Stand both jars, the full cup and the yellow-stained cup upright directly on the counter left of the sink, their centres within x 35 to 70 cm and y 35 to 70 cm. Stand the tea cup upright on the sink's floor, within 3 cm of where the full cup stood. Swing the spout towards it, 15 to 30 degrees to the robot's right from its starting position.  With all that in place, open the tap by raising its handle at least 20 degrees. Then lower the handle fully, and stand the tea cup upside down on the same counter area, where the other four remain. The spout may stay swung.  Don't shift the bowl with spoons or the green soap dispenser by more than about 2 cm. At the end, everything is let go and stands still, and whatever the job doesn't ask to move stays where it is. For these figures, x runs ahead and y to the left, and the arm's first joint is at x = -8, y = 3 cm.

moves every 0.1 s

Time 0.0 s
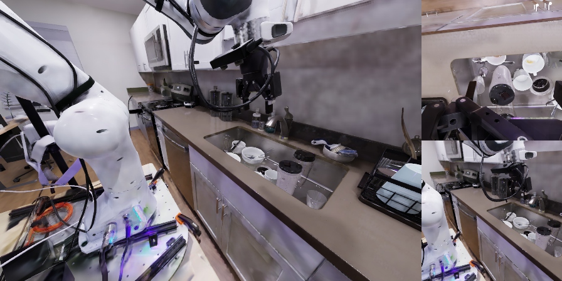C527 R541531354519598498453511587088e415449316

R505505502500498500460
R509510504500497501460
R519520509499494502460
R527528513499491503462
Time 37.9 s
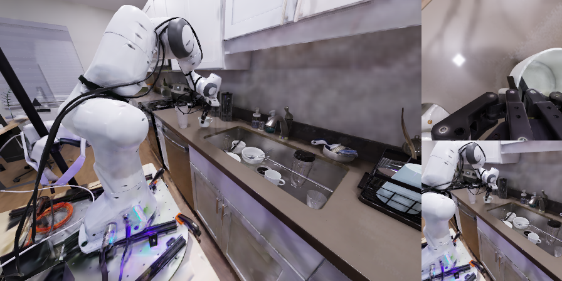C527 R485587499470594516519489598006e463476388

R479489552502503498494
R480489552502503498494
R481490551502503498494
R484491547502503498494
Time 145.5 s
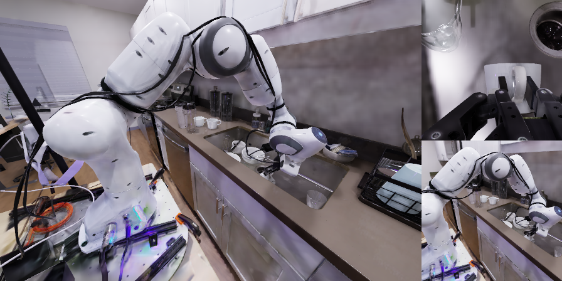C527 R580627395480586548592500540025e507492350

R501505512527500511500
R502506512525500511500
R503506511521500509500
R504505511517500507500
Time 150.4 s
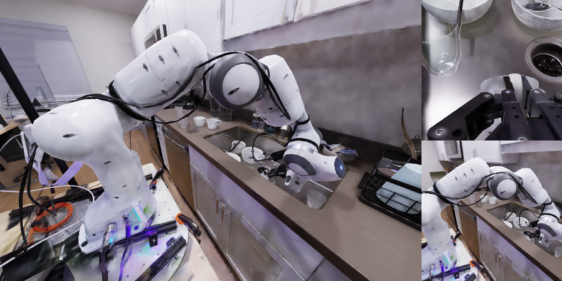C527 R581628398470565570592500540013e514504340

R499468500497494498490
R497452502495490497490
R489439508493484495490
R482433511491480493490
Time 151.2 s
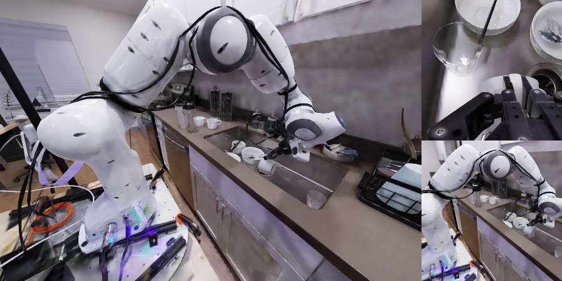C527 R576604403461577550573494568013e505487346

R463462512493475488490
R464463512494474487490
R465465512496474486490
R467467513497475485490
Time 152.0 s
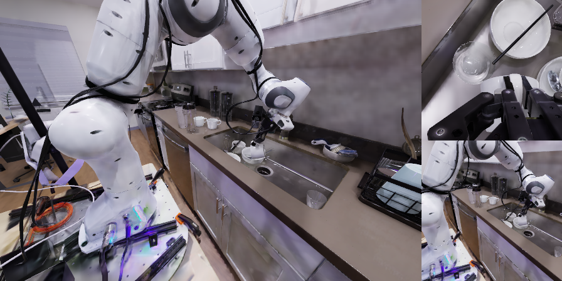C527 R560589413464590526531485594013e489469353

R466478520503474483490
R466480520503474483490
R466482521505474483490
R466483522505474482490
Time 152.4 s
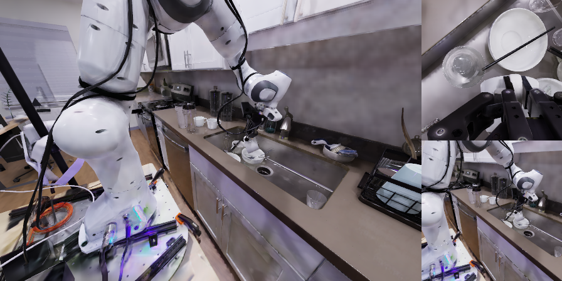C527 R552585420472593522505479598013e481463354

R467485522507474482490
R467486522507475483490
R467488523508475483490
R468490524509475483490
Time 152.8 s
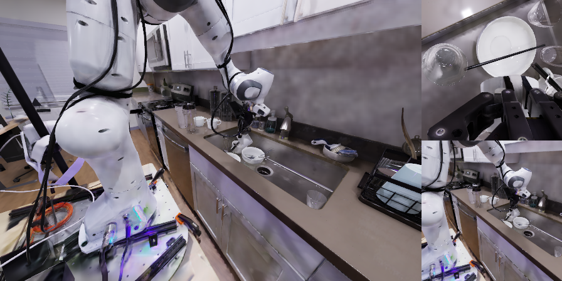C527 R543584427480595523479473594013e474459353

R468492525510475483490
R468493526511475484490
R468493528513476485490
R469493529513476485490
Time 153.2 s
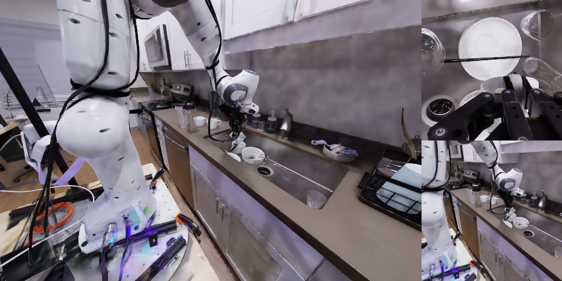C527 R535585435487595529454468583013e470456353

R469493529514476485490
R469494529513476485490
R470494528513476485490
R471493528513476485490
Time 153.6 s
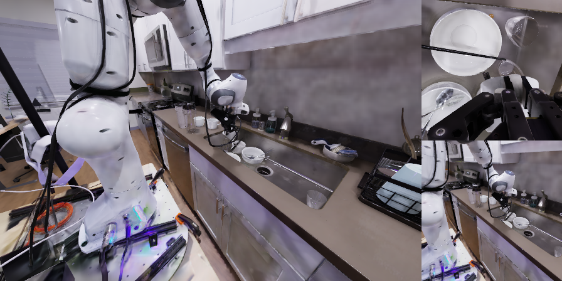C527 R526587444490592538433466566013e467456354

R472493528513477484490
R474493528513477484490
R474495528513477484490
R475496528513477485490
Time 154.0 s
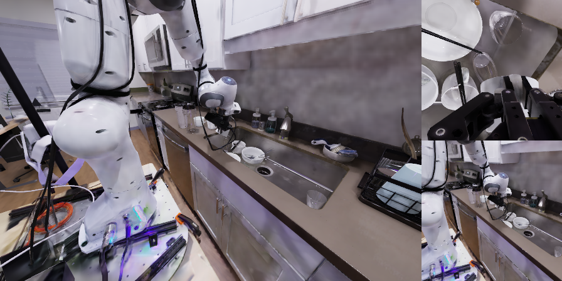C527 R517587451492588547416468545013e467456355

R476498529513477485490
R477500530513477485490
R477500532513477485490
R477500533514477485490
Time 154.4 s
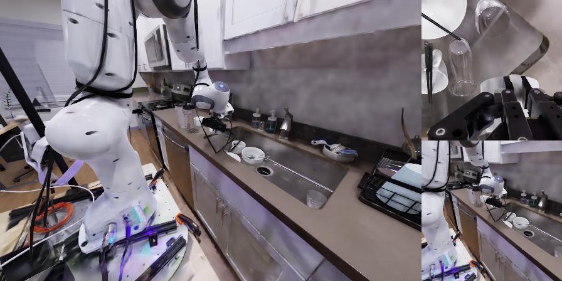C527 R508588458491583555405476521013e470457355

R478499536514477485490
R480497539515477486490
R481497540515478486490
R482497540515478487490
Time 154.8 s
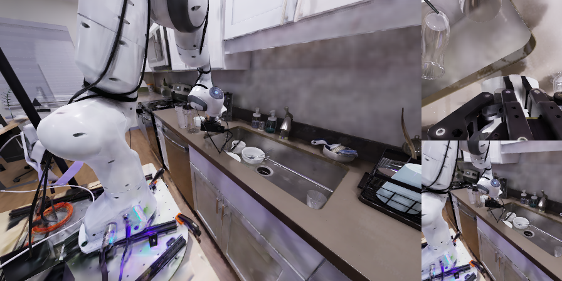C527 R499590465487577562401487495013e478462355

R485499537513481489490e542531499
R488501534512483490490
R493505527510488493490
R497506522509491496490
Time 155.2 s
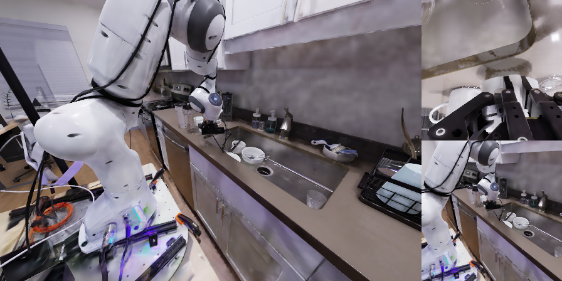C527 R494593471481573566403496477013e488470355

R500506518507494498490
R502503516506496498490
R503501515505497498490
R503499513504498498490e508510503
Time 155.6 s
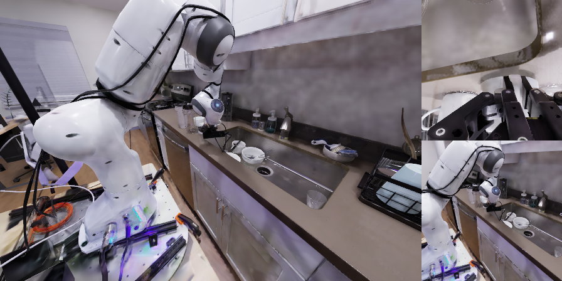C527 R494598472478570568404497472013e494475355

R504498512504499498490e505507503
R505498510503499498490
R505499510503499498490
R504497511503499498490
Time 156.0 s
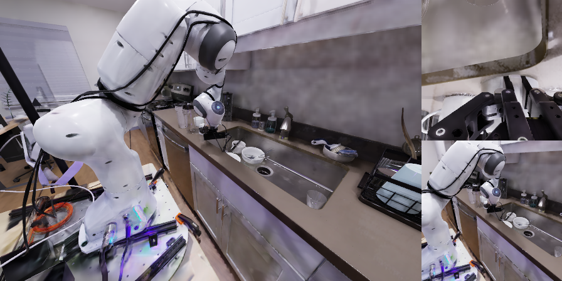C527 R494599472478570568404497472013e495477356

R503497510
R502496509
R502496509502500499528
R501496508501500499528
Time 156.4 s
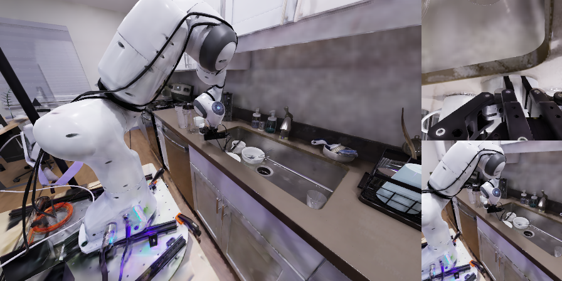C527 R495599473478569569404498472017e496478356

R501496508501500499528
R500497507501500499520
R499498505501500499512
R500500503
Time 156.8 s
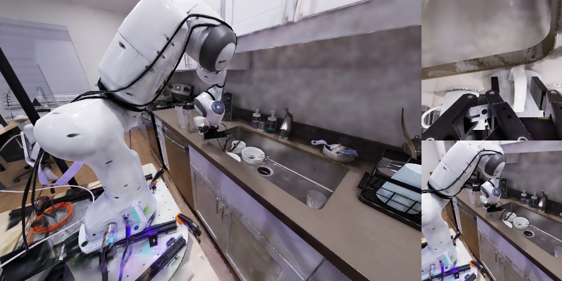C527 R495598475478568570404499472042e496478356

hold
hold
R501501498
R501501498
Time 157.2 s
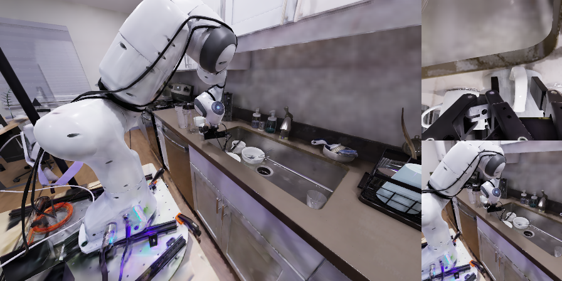C527 R495598475478568570404499471042e496478356

R501501498
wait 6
R500493496
R502486492
R504471483
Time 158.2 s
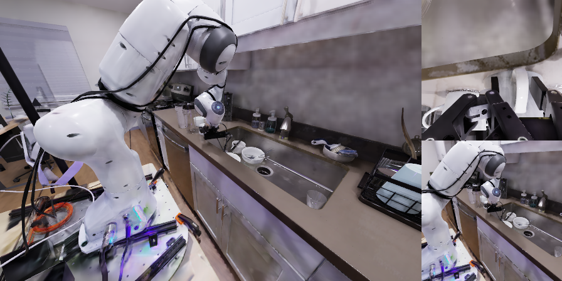C527 R496598475479568570404499472042e495477356

R505457475
R504447467
R501444461
R497454460497498500500
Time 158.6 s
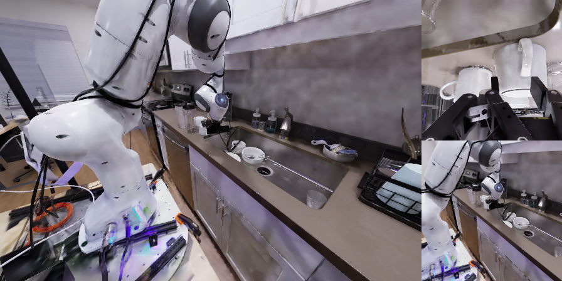C527 R501584471480565573404500473042e488468349

R493466462495498500500
R489482469494498500500
R488493476495498501500
R488499482496497501500
